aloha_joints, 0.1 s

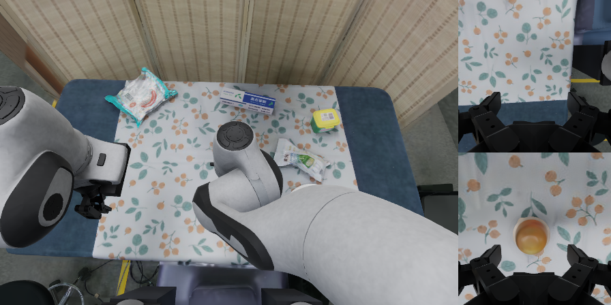R joints 8 2 20 -146 -2 148 75, 400 -32 122, 0 0 -100, -100 0 0, 85. L joints -1 -40 -1 -153 0 113 45, 331 239 309, -1 2 -100, -100 4 1, 85. Camera 193 -17 864, 39 -1 -92, 1 -100 2
[-0.017, -0.692, -0.020, -2.675, 0.002, 1.965, 0.785, 1.00, 0.141, 0.043, 0.358, -2.542, -0.029, 2.580, 1.301, 1.00]

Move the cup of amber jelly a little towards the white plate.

[-0.017, -0.692, -0.020, -2.675, 0.002, 1.965, 0.785, 1.00, 0.151, 0.125, 0.354, -2.519, -0.090, 2.633, 1.366, 1.00]
